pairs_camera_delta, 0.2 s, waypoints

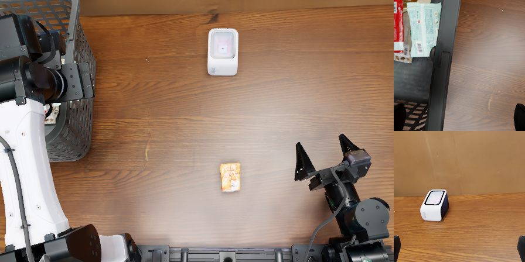R 274 29 730, -23 -90 37, 97 -17 17, 101. L -267 -92 688, -5 -11 99, 98 -17 3, 86. Camera 915, -5 -33 -94

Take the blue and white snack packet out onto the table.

R: position x=+0 y=+0 z=+0 rotation rx=+0.1 ry=+0.0 rz=+0.0 | L: position x=-54 y=-19 z=-4 rotation rx=+2.3 ry=-0.1 rz=+1.8 grip=+1
